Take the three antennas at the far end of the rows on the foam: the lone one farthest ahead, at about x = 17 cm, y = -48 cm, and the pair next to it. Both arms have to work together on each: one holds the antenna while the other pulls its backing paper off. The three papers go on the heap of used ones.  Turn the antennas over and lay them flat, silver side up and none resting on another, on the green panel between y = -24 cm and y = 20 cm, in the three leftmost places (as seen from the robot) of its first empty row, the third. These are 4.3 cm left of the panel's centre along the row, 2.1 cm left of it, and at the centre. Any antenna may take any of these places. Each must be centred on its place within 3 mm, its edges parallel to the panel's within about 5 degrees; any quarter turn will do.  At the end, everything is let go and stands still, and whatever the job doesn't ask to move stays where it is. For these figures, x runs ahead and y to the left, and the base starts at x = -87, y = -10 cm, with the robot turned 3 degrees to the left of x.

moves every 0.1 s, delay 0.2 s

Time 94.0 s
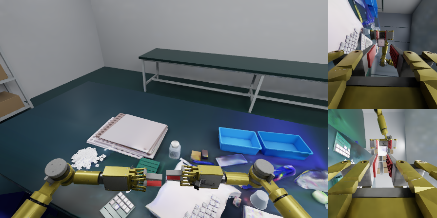C533 R503642346400494502506400505019e610640271 L497640338600506499506400505033e389641266 E500534

L502500499
L503500500
L506501500
L508502499
L508501499
L507501499
L505500500
L504500500
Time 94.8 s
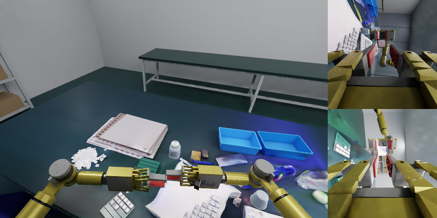C533 R503642346400494502506400505019e610640271 L500640338600506499506400505033e391641266 E500534

L503500500
hold
L501500500500501500481
L501499499500501500481
L500499500500500500487
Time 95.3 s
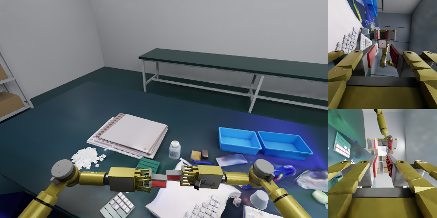C533 R503642346400494502506400505019e610640271 L502641338600506499506400505030e392641266 E500534

L500500500500500500495
L500500500500500500495
L500500500500500500495
L500499500500500500505
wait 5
R500500500500500500533 L500500500500500500490
R500500500500500500533
R500500500500500500528
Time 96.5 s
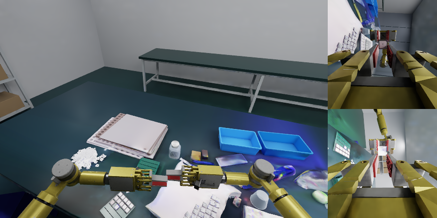C533 R503642346400494502506400505021e610640271 L502641338600506499506400505019e392641267 E500534

R500500500500500500509
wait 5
R503499500
R505499500
R510500500 L497499500
R514501500 L494499500
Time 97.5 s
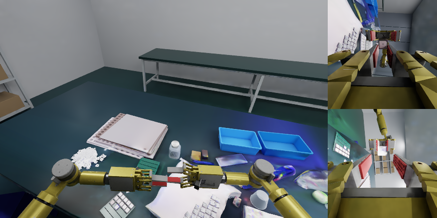C533 R503641346400494502506400505050e610640271 L502641338600506499506400505019e391641267 E500534

R515501500 L488503500502501503490
R514501500 L484507500503503506490
R513501500 L480512500505505511490
R513501500 L479517499506506516490
R513500500 L478519498507507518490
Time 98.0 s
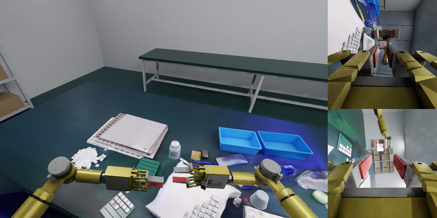C533 R510641346400494502506400505050e613639271 L497643337599512496512401502019e388639269 E500534

R513500500 L477520498508507518490
R512501500 L477520499508507518490
R513501500 L477520499508508518490
R513501500 L478519499508508518490
R513501500 L478519499508507519490
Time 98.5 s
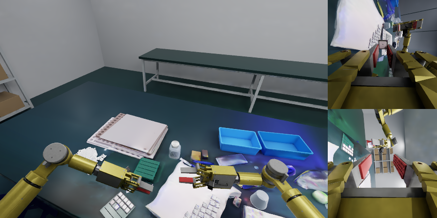C533 R516642346400494502506400505050e617639270 L485654336588545487543411486019e378632280 E500534

R512500500 L478519500508507518490
R512500500 L477519500508508518490
R513501500 L477519499508508519490
R513501500 L478519499508507518490
R512500500 L478520498508507518490
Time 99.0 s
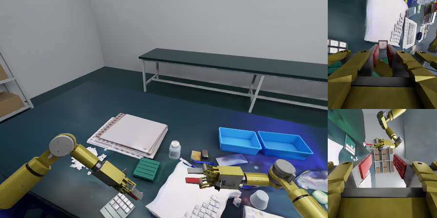C533 R523642345400494502506400505050e620638270 L473665335565575484567434466019e375624290 E500534

R512500500 L478519499508508518490
R513501500 L478518499507508518490
R513501500 L478519499507507518490
R513500500 L478519499508508518490e516501505
R513500500 L478518499508508518490e521507501
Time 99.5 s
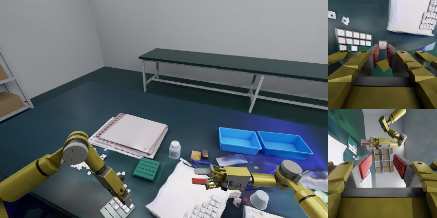C533 R530643345400494502506400506050e624637270 L460677334533594490579467449019e377618297 E500534

R512501501 L483520498507506515490
R512501501 L485522498506506514490
R512500500 L490523498503504509490e517516488
R512500500 L495524499501502504490e516522481
R509500500 L500519498
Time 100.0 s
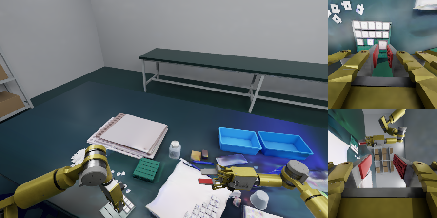C533 R536643345400494502506400506050e627636270 L449688334503600500577498437019e384620298 E500534

R506500500 L500513499
R503500500 L500506500e507508491
Le507507493
L502500498
hold
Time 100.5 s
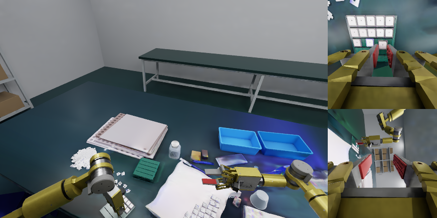C533 R540644345400494502506400506050e628636270 L448695334500600501577500436019e389627292 E500534

hold
L500500500
L500502500
L500505500e509508490
L500506499e511511487
L501506498
L500506499
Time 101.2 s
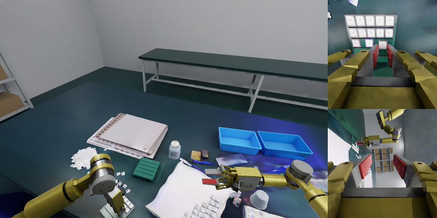C533 R540644345400494502506400506050e628636270 L448697334500600501577500436019e391629289 E500534

L500505500
L500504499e509507491
L500503499e511508490
L502502498
hold
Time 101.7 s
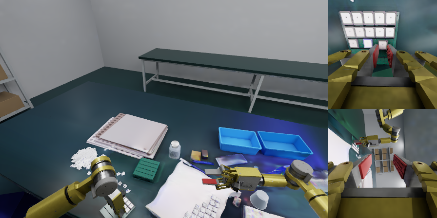C533 R540644345400494502506400506050e628636270 L448700334500600501577500436019e393632286 E500534

hold
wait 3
L501500501
hold
hold
L500499501500500501514e507503496
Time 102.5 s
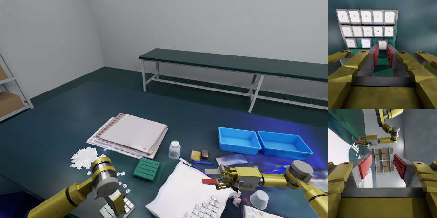C533 R540644345400494502506400506050e628636270 L449700333500600500577500436019e395633285 E500534

L500499501500500501509e507503496
L502500499500500499507
hold
hold
hold
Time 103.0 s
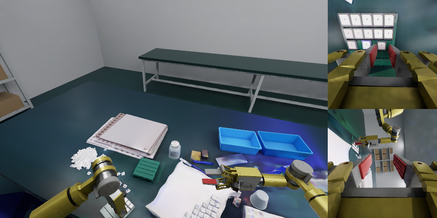C533 R540644345400494502506400506050e628636270 L449700334500600501577500436027e396633284 E500534

L500499501
L500498500
L501495499
L502493500
L505494498
L509495496e512502497
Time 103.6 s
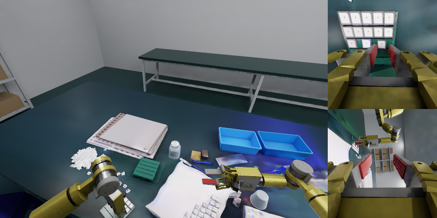C533 R540644345400494502506400506050e628636270 L449699333500600500577500436027e397634284 E500534

L512498494500500501473e515503495
L514500493500499500473
L512502494500500500484
L509503496
L504504498
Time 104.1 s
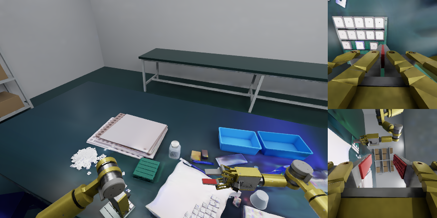C533 R540644345400494502506400506050e628636270 L454698331500600501577501436000e401634283 E500534

L500505500
L497504502
L496502503
L498500503
L498499502
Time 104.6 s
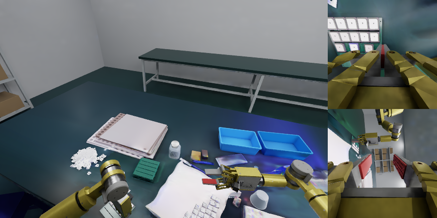C533 R540644345400494502506400506050e628636270 L456700331500600500577501436000e403635282 E500534

L498499501
hold
hold
hold
hold
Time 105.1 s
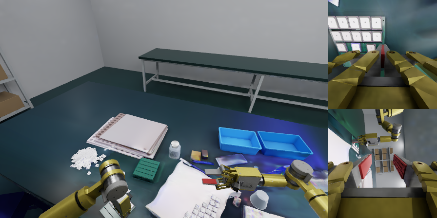C533 R540644345400494502506400506050e628636270 L455700331499600501577501436000e402635283 E500534

hold
L499499501
L498499502
L498499502
L498499501
hold
L499500501
L498499502
L498499502
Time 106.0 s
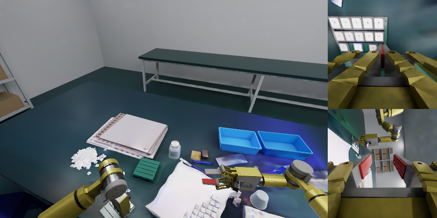C533 R540644345400494502506400506050e628636270 L454700332499600501577501436000e402634283 E500534

L498500502
L498499501
L498499502
L498500502
L498500501
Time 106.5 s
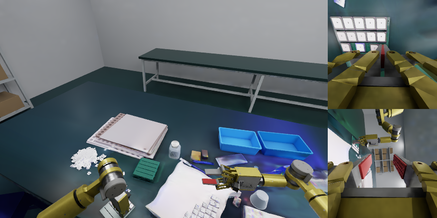C533 R540644345400494502506400506050e628636270 L453700333499600501577501436000e401634283 E500534

L498499501
L498499502
L499500502
L499500501
L498499501
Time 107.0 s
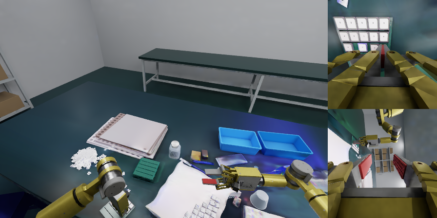C533 R540644345400494502506400506050e628636270 L452700334499600501577501436000e401634283 E500534

L498499502
L498500502
L498499502
hold
L499499501
